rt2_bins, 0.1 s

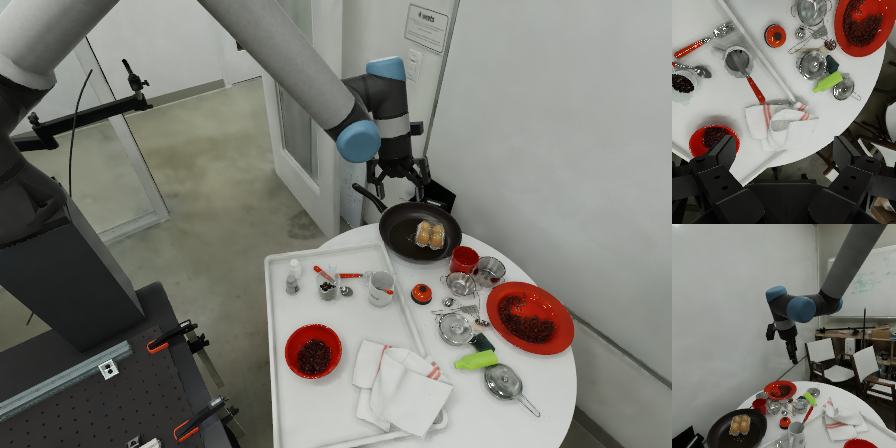R 676 -274 470, -2 -34 -94, 45 -84 29, 84. Camera 175 -684 1019, 42 56 -71, 80 -60 0

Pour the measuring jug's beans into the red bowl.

0 131 129 115 128 121 122 1
